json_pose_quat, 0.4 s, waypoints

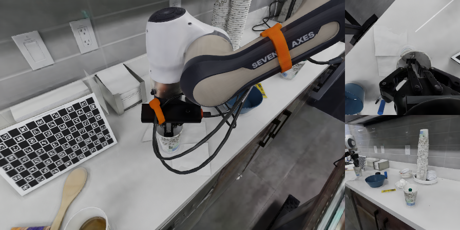R 552 379 96, 1 -1 -100, 63 78 0, 17. Camera 267 607 556, 52 -44 -73, -64 -77 1
{"arm": {"position": [0.552, 0.379, 0.096], "rotation": [0.005, 0.335, 0.942, -0.002], "gripper": 0.017}}

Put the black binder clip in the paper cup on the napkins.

{"arm": {"position": [0.551, 0.380, 0.084], "rotation": [0.002, 0.335, 0.942, -0.001], "gripper": 0.000}}
